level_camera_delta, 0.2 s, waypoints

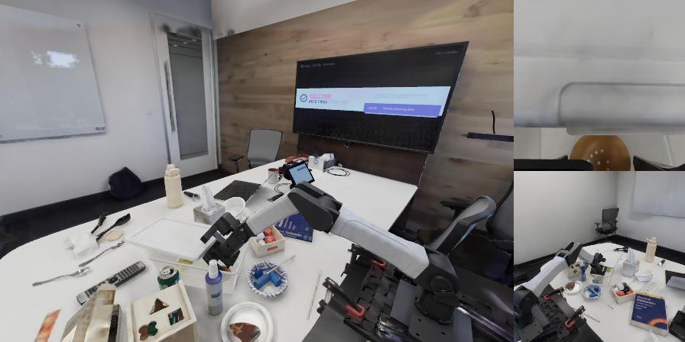R -113 625 612, -55 81 19, 33 0 94, 74. Camera 648, 1 34 94, 100 -3 0

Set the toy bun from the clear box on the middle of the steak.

R501503499500500500500
